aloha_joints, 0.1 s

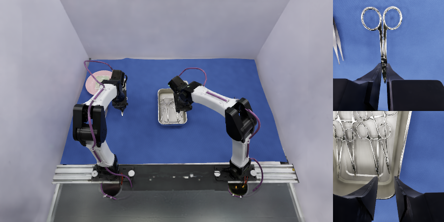R joints 41 113 90 -49 13 31, 326 -46 72, 35 4 -93, 14 -99 2, 32. L joints -5 99 71 -44 -4 -9, 344 286 64, 29 5 -96, 8 -100 -3, 9. Camera -176 54 952, 49 -2 -87, 0 -100 2
[-0.086, 1.730, 1.233, -0.771, -0.071, -0.157, 0.11, 0.715, 1.969, 1.562, -0.857, 0.219, 0.534, 0.37]

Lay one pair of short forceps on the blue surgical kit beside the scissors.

[-0.042, 1.703, 1.225, -0.737, -0.020, -0.069, 0.00, 0.725, 1.933, 1.557, -0.855, 0.241, 0.555, 0.37]
